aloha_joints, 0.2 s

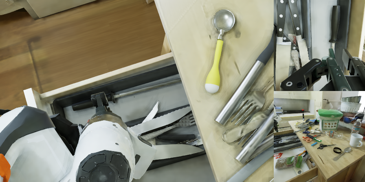R joints 20 9 15 -147 38 167 16, 414 279 -36, 10 29 -95, 31 90 31, 22. Camera 434 189 766, 8 12 -99, 84 -55 0
[0.349, 0.151, 0.254, -2.568, 0.661, 2.921, 0.280, 0.25]

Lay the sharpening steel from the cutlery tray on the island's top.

[0.346, 0.181, 0.254, -2.549, 0.663, 2.932, 0.269, 0.25]
